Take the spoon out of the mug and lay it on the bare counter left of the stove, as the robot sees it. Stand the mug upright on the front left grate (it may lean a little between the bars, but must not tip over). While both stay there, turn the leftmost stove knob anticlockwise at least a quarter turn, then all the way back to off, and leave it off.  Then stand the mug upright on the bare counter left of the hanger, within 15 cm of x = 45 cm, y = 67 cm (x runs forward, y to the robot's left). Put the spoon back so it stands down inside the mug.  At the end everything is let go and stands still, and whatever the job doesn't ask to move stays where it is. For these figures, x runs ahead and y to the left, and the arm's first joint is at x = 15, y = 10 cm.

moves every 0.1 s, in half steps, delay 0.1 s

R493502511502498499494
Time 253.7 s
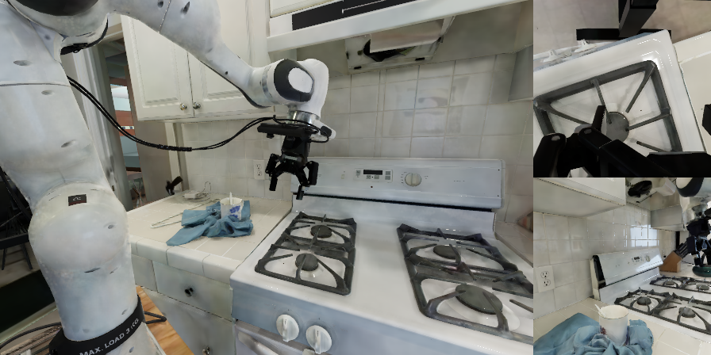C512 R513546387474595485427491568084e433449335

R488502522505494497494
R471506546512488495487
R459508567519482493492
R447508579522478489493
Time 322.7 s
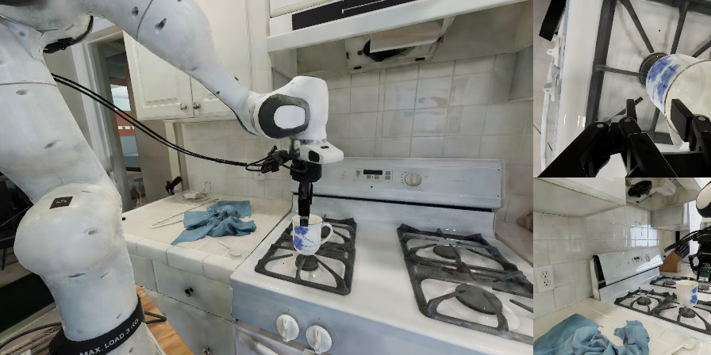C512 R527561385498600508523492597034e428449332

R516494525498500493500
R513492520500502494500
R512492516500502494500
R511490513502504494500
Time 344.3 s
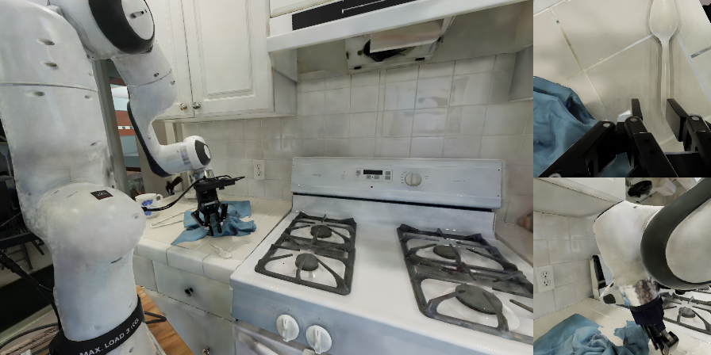C512 R455589426521594472422499437025e429451353

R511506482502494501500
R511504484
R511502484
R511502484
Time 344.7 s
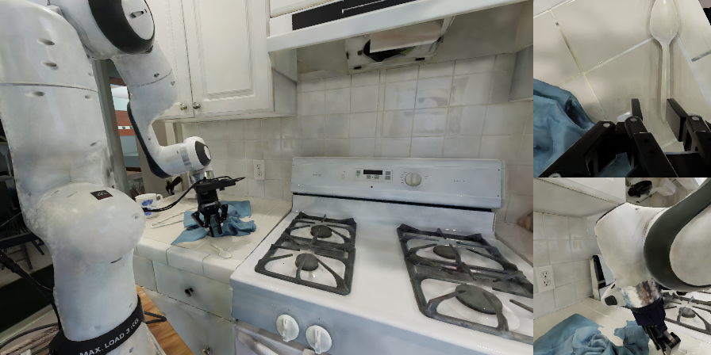C512 R455590425522594472423499437025e429451353

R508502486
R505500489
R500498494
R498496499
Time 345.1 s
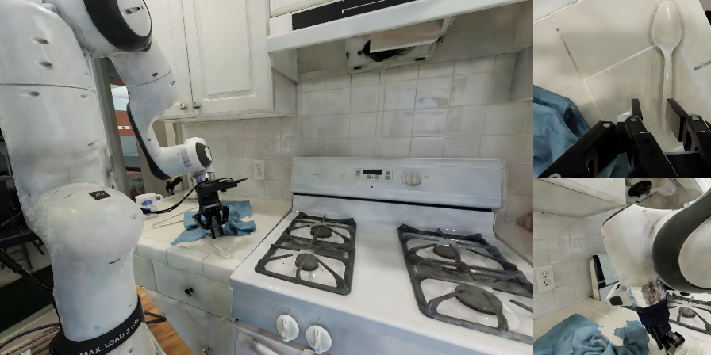C512 R457591423522594473424499435025e429451352

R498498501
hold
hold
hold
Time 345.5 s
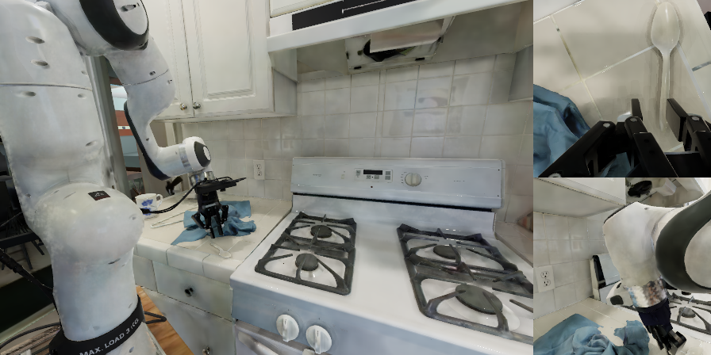C512 R457590423522594474424500435025e428451351

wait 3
R492506500
R486508496
R481510495
R479512492
R477512494
R475512493
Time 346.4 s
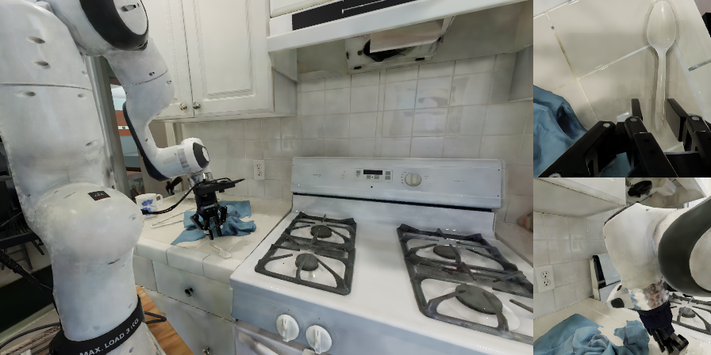C512 R455591422523594474425499434025e428451351

R476510496
R480506497502506501500
R485504500502506501500
R487502501502506501500
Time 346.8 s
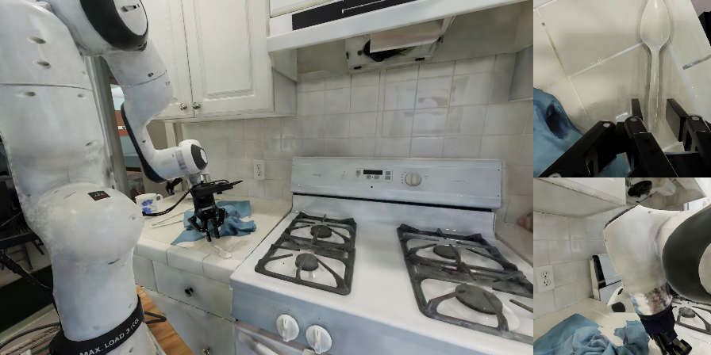C512 R454592421523594473425499434025e427451351

R487502501
R487502501
R487502501
R490502499
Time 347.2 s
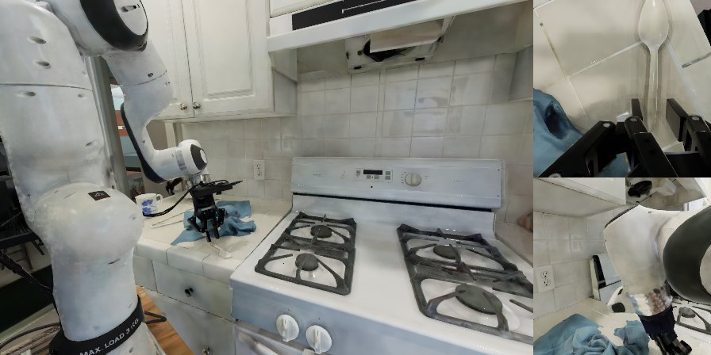C512 R453592421522594474424500435025e427451351

R494500500
hold
hold
hold
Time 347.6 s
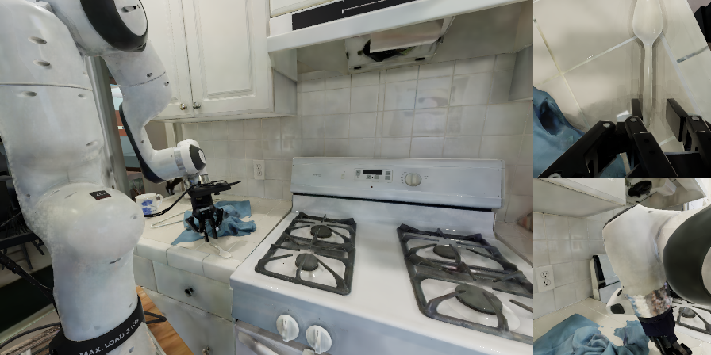C512 R452592421522594474423500436025e427451351

hold
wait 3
R501506502
R505510504
R505514504
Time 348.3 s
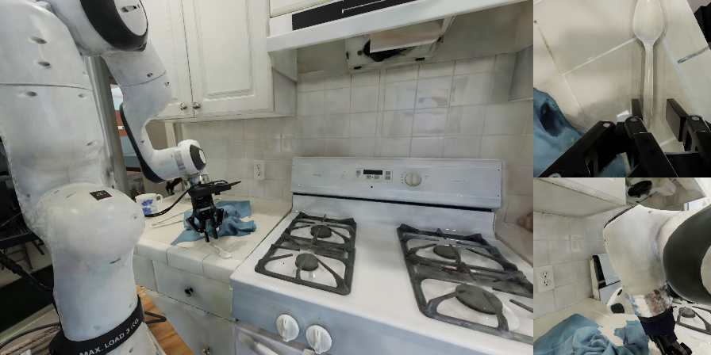C512 R452592422522594474423500436025e427451351

R507520504
R507524504
R509524505
R509524505
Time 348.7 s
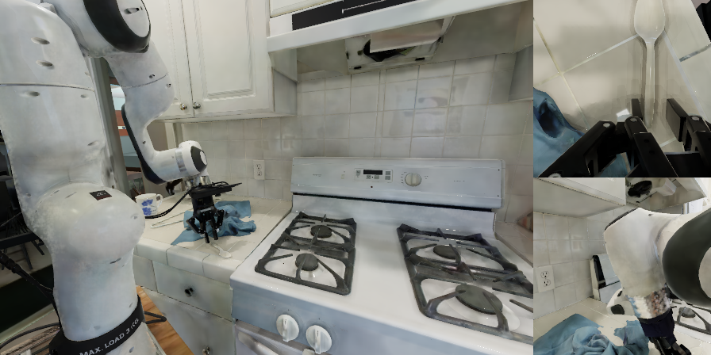C512 R452594422520594474423499436025e428451352

R509524505
R509522505
R509524505
R509524505
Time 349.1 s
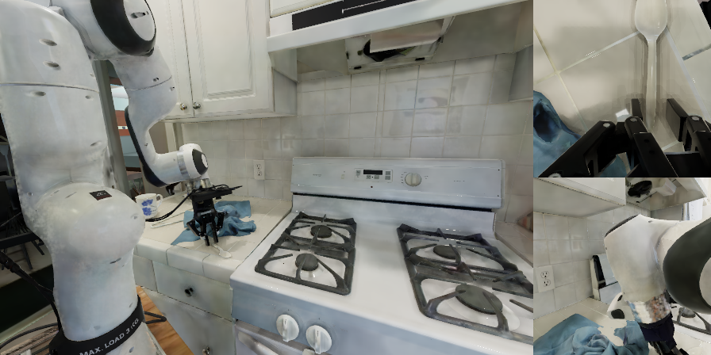C512 R452596422520594474423499436025e429451354

R509526505
R500500500500500500500
hold
hold
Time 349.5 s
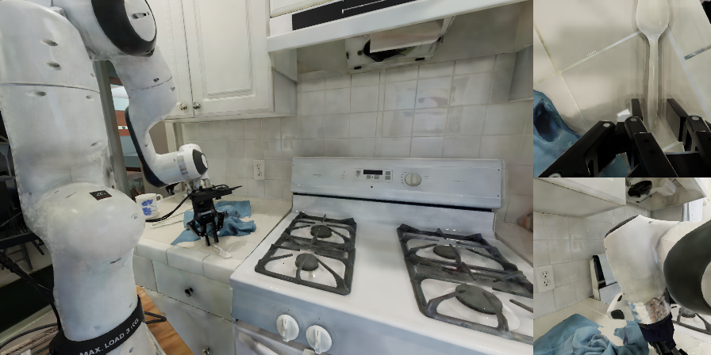C512 R452596422521594474423500436025e430452354

hold
R500500500500500500475
R500500500500500500475
R500500500500500500478
R501502498500500500487
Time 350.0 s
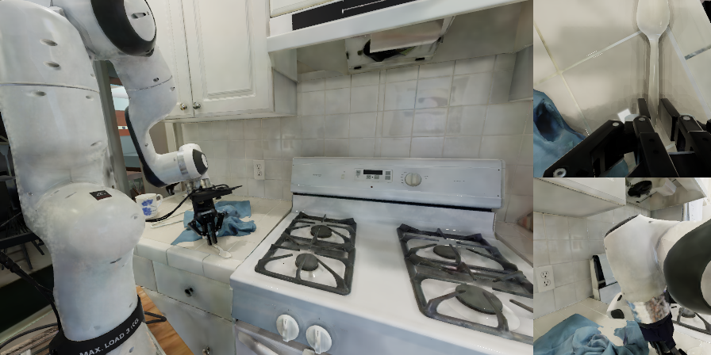C512 R452596422521594474423500436011e429451354

R501502498500500500492
R501502498500500500492
R501502498500500500492
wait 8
R500496500
R500490500503500503492
R495466505509506505492
R492444508515510506492
R485408519524518504492
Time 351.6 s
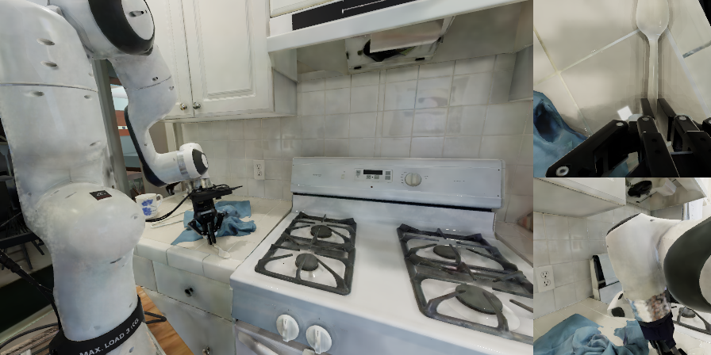C512 R451595423518596476421500439008e427451350

R481382526531524502492
R473370538533530501492
R465372544534534499492
R460392549528538497492
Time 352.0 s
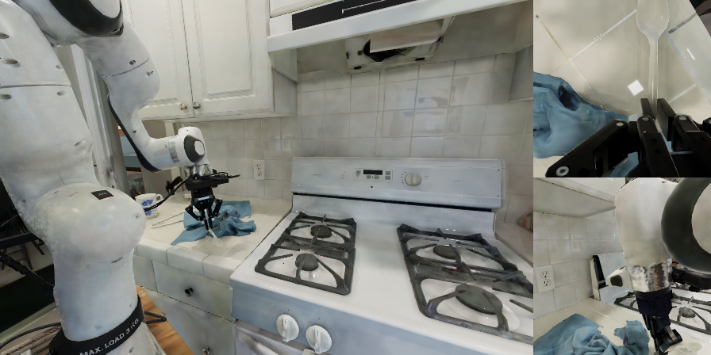C512 R448582428513598489413506450008e421449341

R457414552522540496492
R453430558519540497492
R450438569517540498492
R450440577519540499492
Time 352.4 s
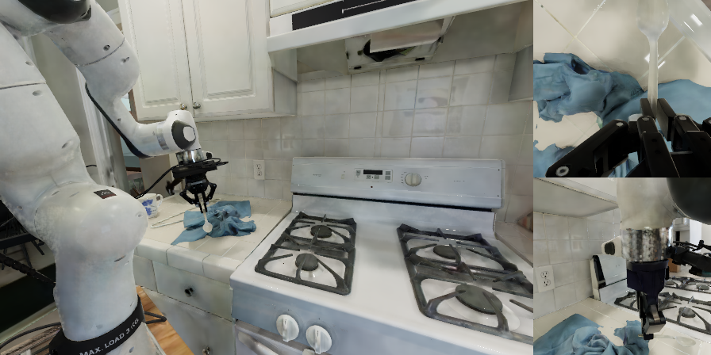C512 R442569437514599502405514472008e416449332

R450440584519540499492
R450442586521540499492
R451442588521540499492
R452446591521540499492
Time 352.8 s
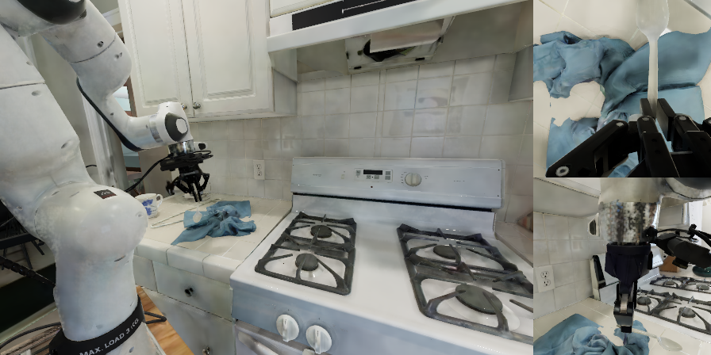C512 R436562446516598509402516491008e414449332

R456448592519540499492
R460448593519540499492
R463448596519540499492
R463448598519540499492
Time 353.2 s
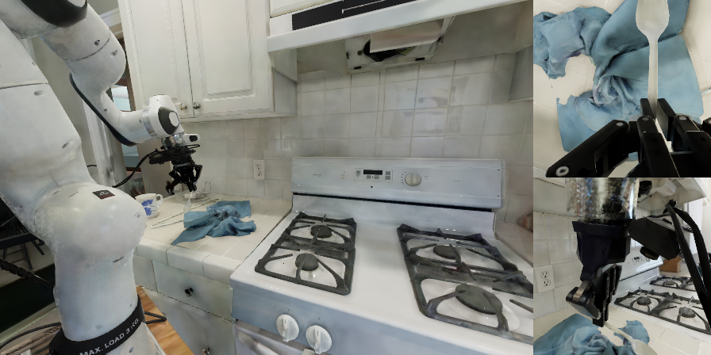C512 R428555457518597517402516513008e413450334

R463448598519540497492
R461448597519540497492
R461448597519540499492
R461448597519540499492
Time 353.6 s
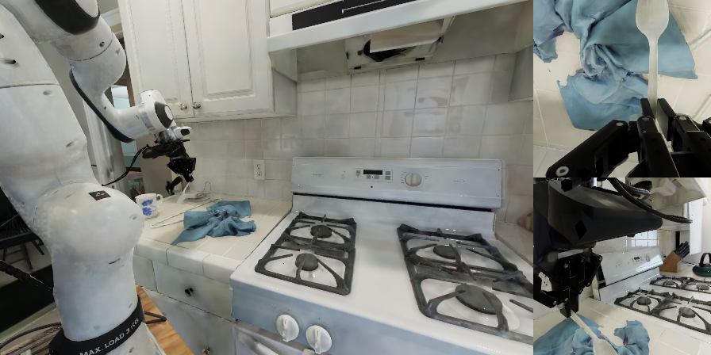C512 R422548469523594525407514534008e414450339

R461446595519540499492
R463448591519542499492
R461450589519544499492
R457464575521544498492
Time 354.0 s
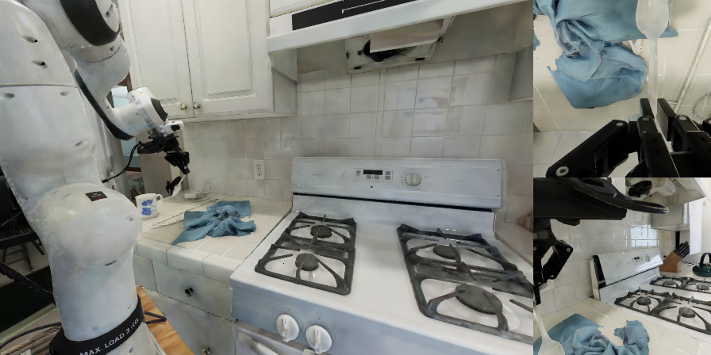C512 R415541481530590532417509555008e418450347

R452478562524544496492
R438496545522542496492
R425506531521542493492
R413502528515542492492
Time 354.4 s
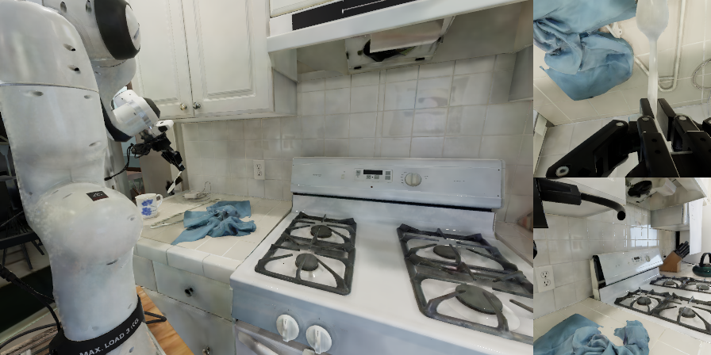C512 R407540487538585536428503569008e421452355

R410496533511540491492
R410490540508540492492
R412488549508540494492
R415490551505540495492
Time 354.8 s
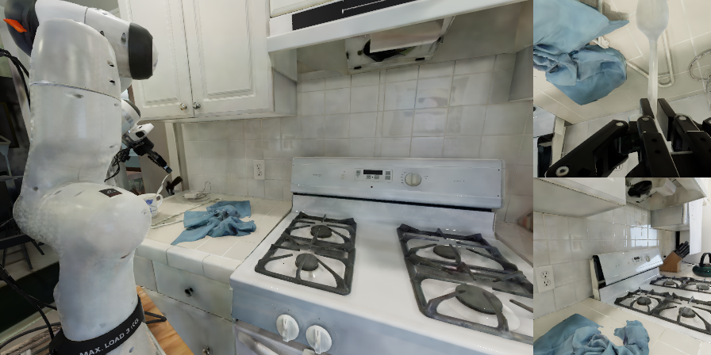C512 R393541488549580535441501580008e422456366

R419492553504540495492
R446496545501532496492
R453496543501530496492
R463494538501528496492
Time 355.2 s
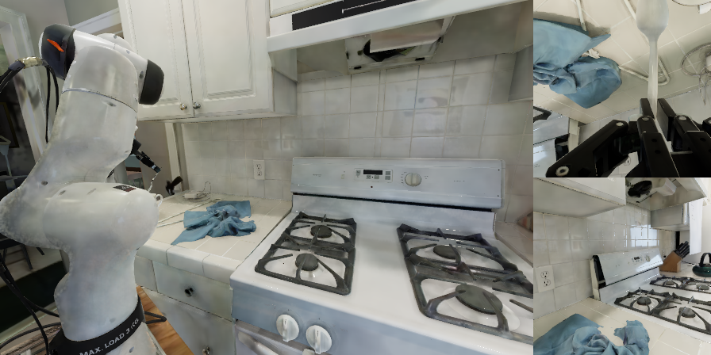C512 R380541491555578530453500588008e418464380

R466490534501528496492
R469490531499524496492
R474490528499522496492
R481492524499520496492
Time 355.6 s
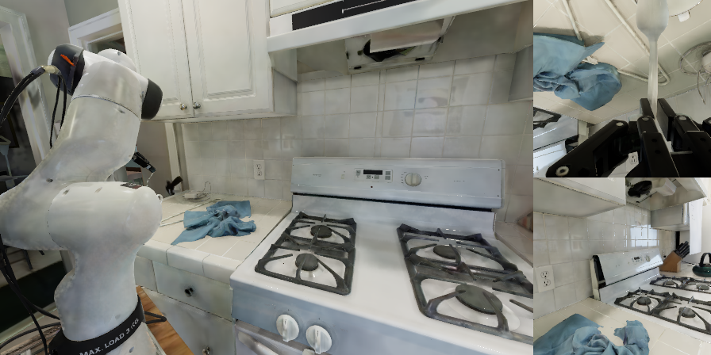C512 R373541494559577525460500592008e413471388

R488492522499518496492
R497492518499516498492
R500490516501516498492
R500490515501516496492
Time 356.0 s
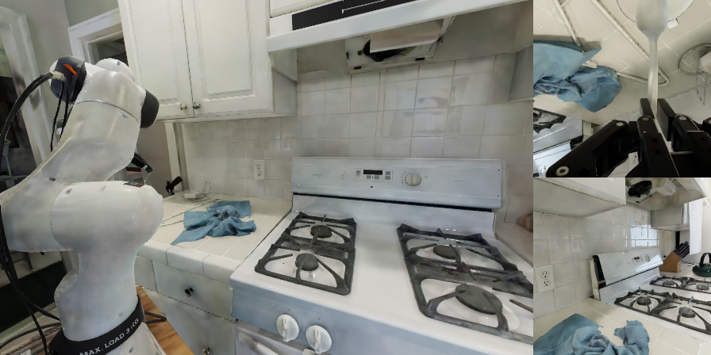C512 R369542496560577523465500594008e408476392

R496488514499516496492
R497490512499514496492
R501492511499514496492
R508492510499512496492
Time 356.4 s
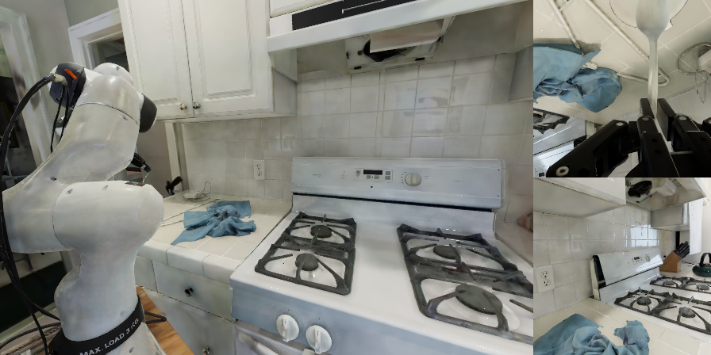C512 R367541497561576522467500594008e405478393

R512492508499510496492
R514492508499510498492
R515490506499510496492
R513490506501508498492
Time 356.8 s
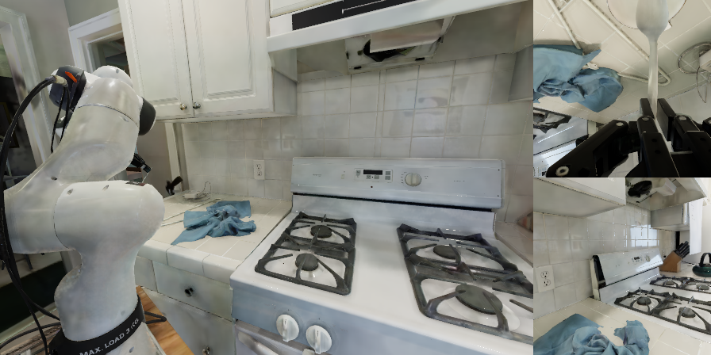C512 R367541497562576520469500595008e404480394

R507492506
R503494505
R501494502
R500496500
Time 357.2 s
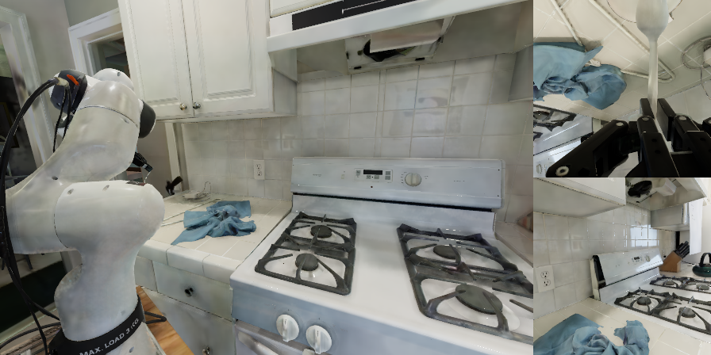C512 R369541498563575519471500596008e403481395

hold
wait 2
R502514499
R505530497
R507560498
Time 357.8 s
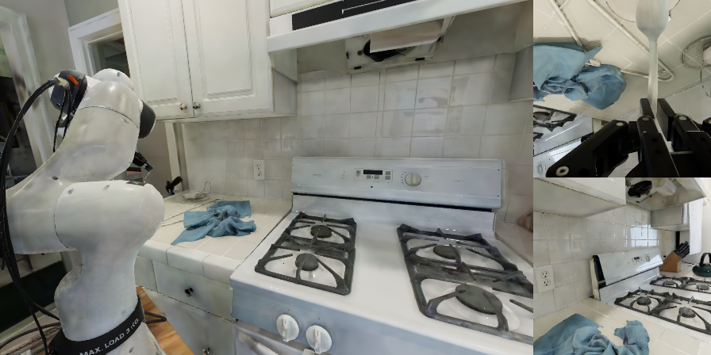C512 R368541498563575518472500596008e403482395

R509584498
R508598500
R508576502
R506568502
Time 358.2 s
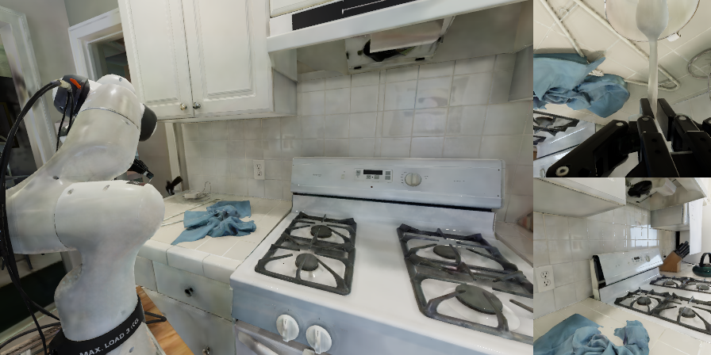C512 R369551497564575517473501596008e403484397

R505558504
R505554504
R505552504
R505546504
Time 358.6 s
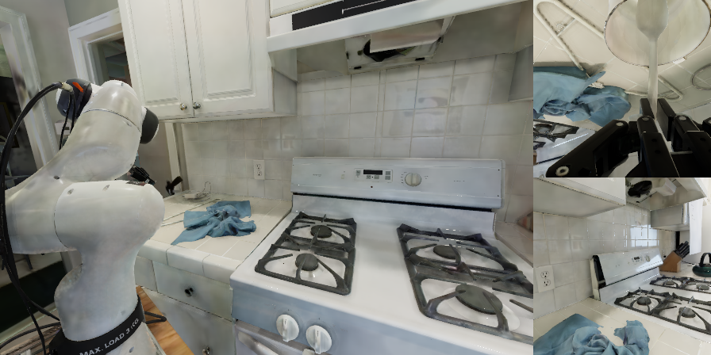C512 R369559497564575517473501596008e403485398

R505540504
R505528504
R505524504
R505524504
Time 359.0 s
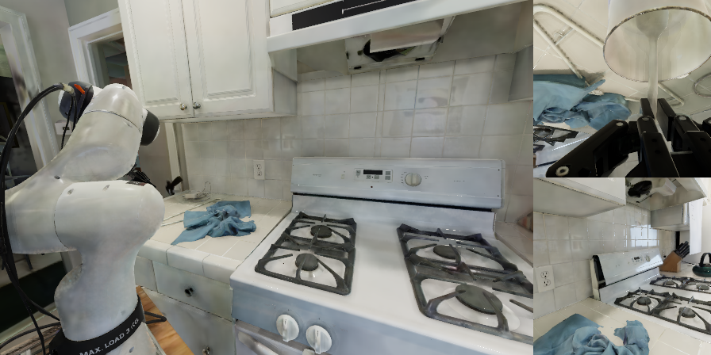C512 R369564497565574517473501596008e403487399

R503526503
R505530504
R505530504
R505524504
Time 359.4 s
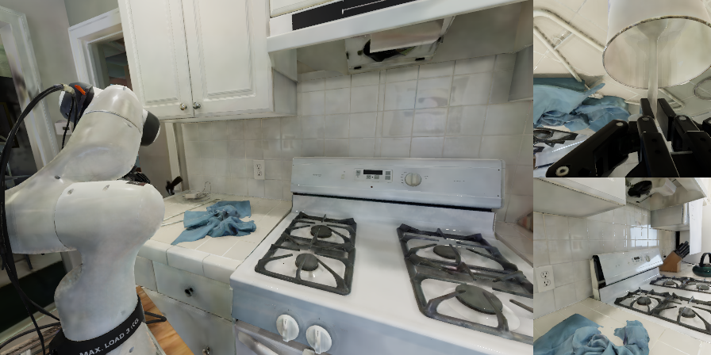C512 R369566497565574517473501596008e403487399

R503518503
R503512503
R503510503
R503510503
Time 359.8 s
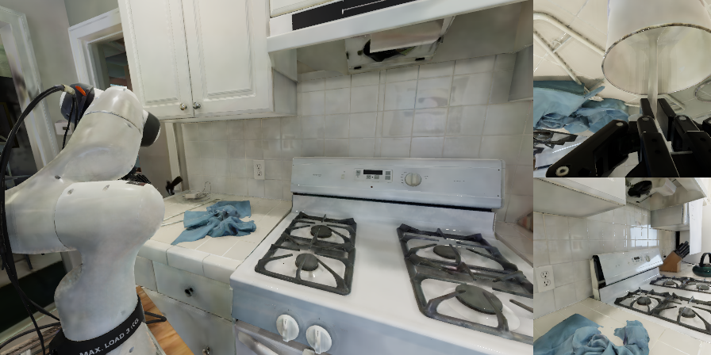C512 R369567497565574517473501596008e404487400

R503510503
R506506502
R506502500
R505496497
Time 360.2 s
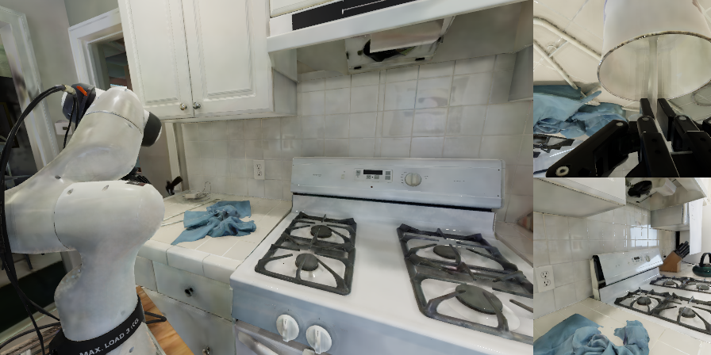C512 R369569498563575518472500596008e404487400

R501492496
R499492496
R499494496
hold
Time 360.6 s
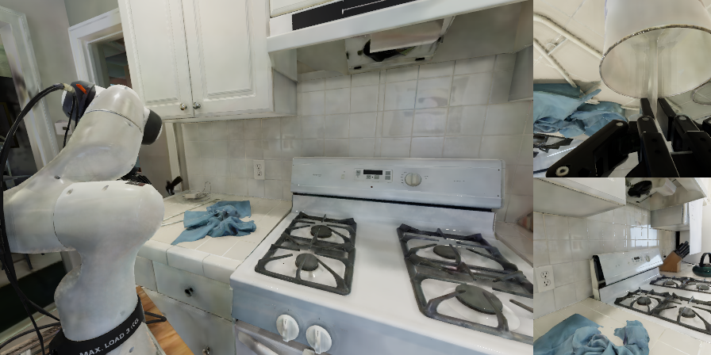C512 R370568498563575519471500596008e405486399

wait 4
R496502501
R496502501
R496502501
R496502501
R498504501
hold
hold
hold
R498502501498502499518
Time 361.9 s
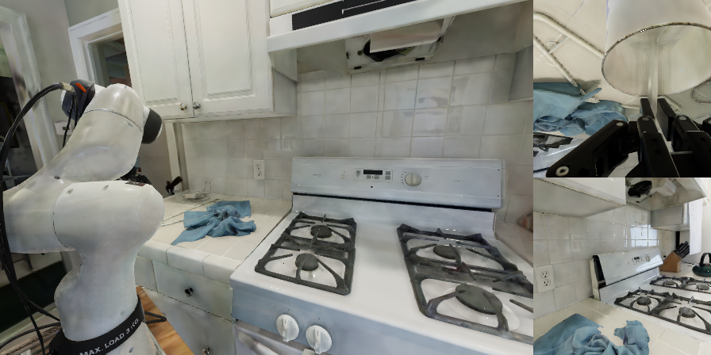C512 R370568497563575519471500596008e405486399

R498502501498502499518
R498500501498502499518
R496498499498502499509
R488486497498500499507
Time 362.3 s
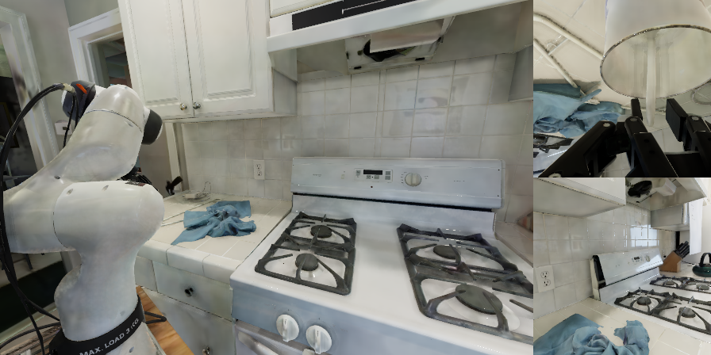C512 R370568498563575519471500596026e405486399

R481474493498500499507
R468454487499500498512
R459436483497500497506
R454424479497500495511
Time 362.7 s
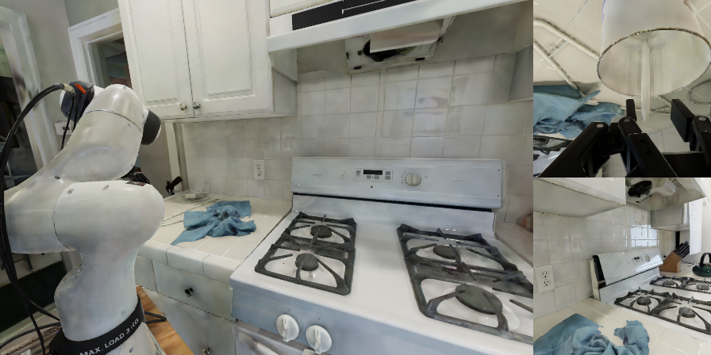C512 R367566497562576519472499596037e404486399

R452418479497500495506
R459430483497500495506
R469442485
R486464492
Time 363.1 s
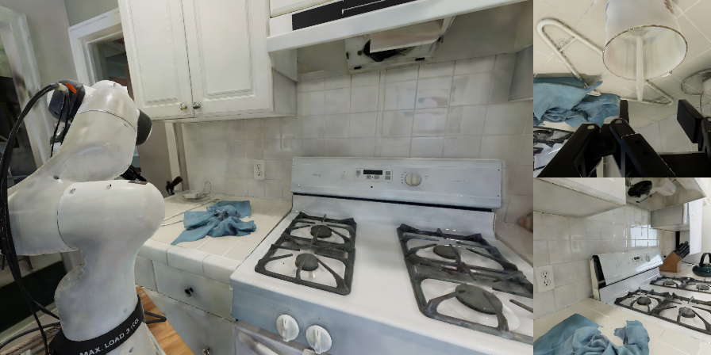C512 R359555495562576519472498596046e399486397

R499480496
R507492498
R509496498
R507496498
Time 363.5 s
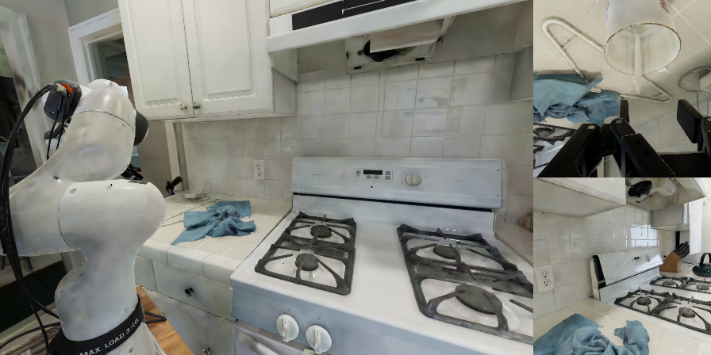C512 R357552494562576519472499596045e397486396

R507494498
R505494497
R502494499
hold
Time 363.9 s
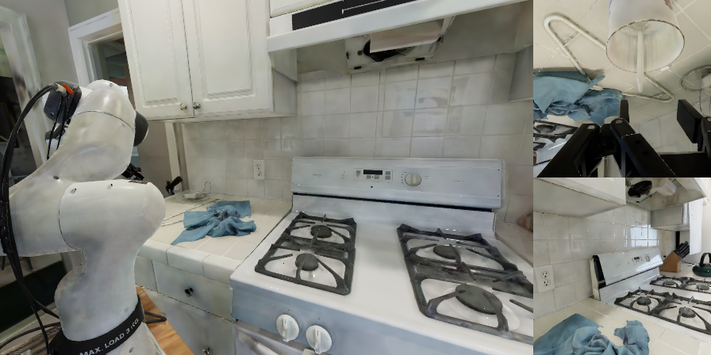C512 R358552494563575518472500596045e396487396

hold
hold
hold
hold
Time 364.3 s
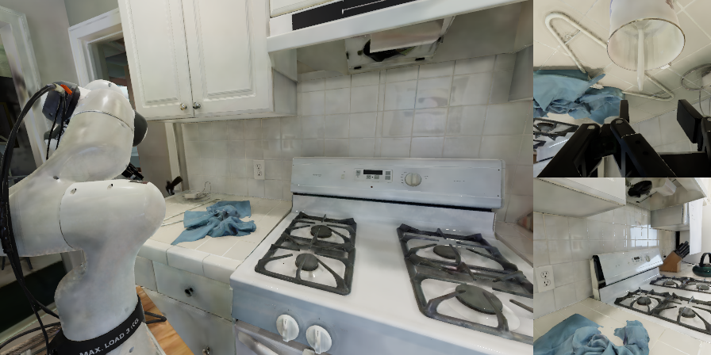C512 R357551494564575518472501596045e396487396

hold
hold
hold
hold
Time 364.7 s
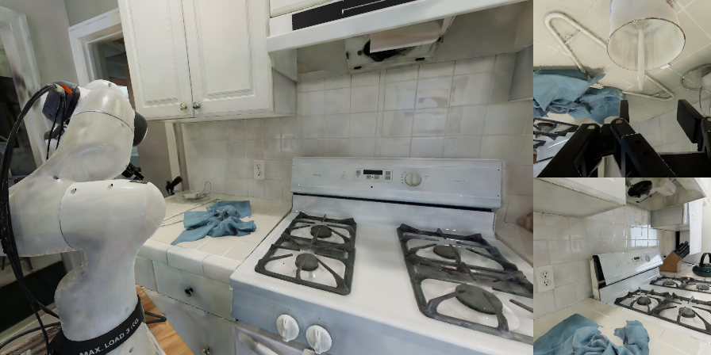C512 R358551494564575518472501596045e396487396

hold
hold
hold
hold
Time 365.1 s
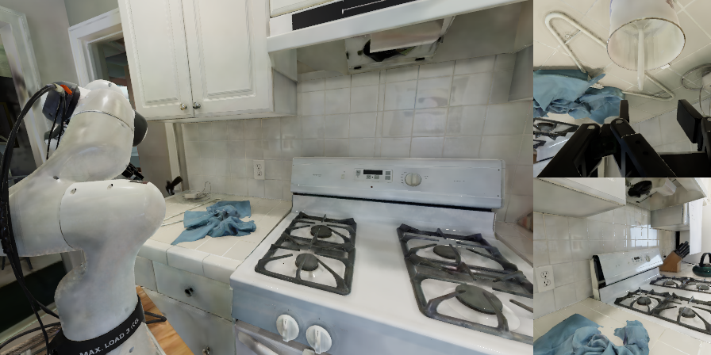C512 R358551494564575518472501596045e396487396

hold
hold
hold
hold
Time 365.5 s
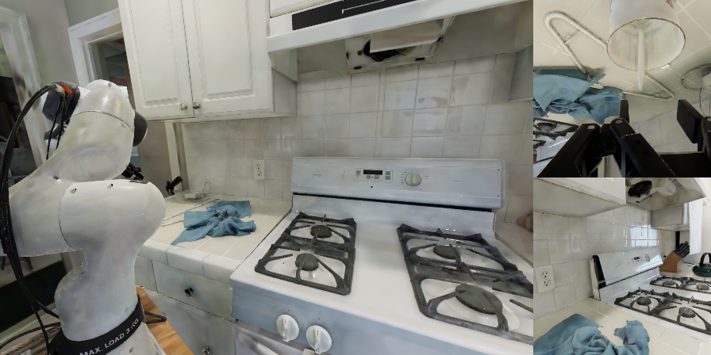C512 R358551494564575518472501596045e396487396

done
